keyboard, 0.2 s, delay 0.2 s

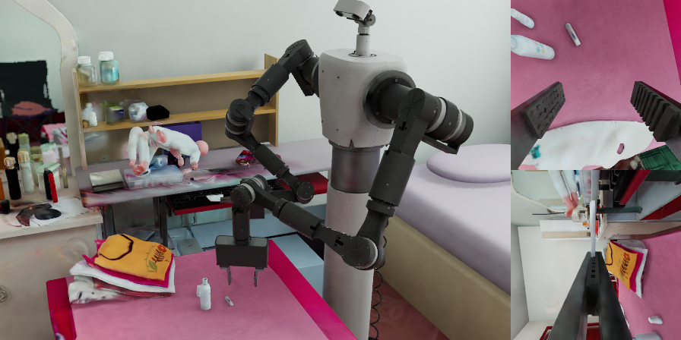R -110 798 1875, -100 5 -1, 5 100 -1, 0. L -36 877 1468, 2 99 16, 99 0 -11, 70. Camera 1017, 0 34 94, 100 0 0

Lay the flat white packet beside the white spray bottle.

R> d6 f20 s41 q10 j1 L> a22 r8 w40 k2 e8 j1
